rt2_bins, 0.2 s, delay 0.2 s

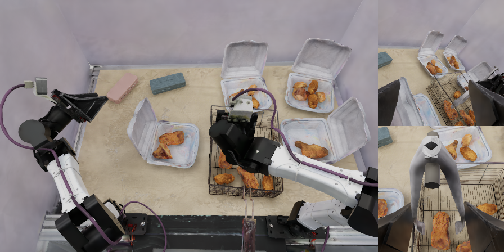R 281 -87 249, 93 -6 -36, -8 -100 -3, 64. L 292 316 377, 80 -59 13, -54 -62 57, 87. Camera -157 3 986, 50 6 -87, 3 -100 -5

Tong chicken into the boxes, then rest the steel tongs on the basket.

0 128 129 123 128 128 128 78 128 128 128 128 128 128 0
